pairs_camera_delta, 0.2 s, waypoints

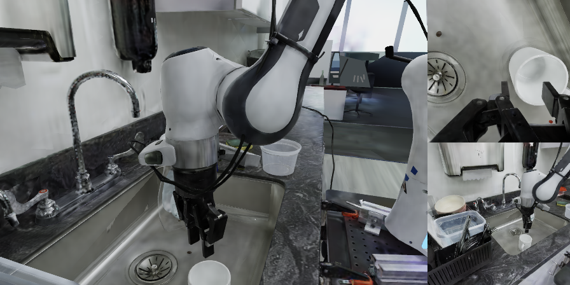R -24 190 518, 5 95 30, 61 21 -77, 38. Camera 487, 0 -94 -33

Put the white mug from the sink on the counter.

position x=-8 y=+7 z=+1 rotation rx=-0.1 ry=-2.3 rz=+0.9 grip=+1
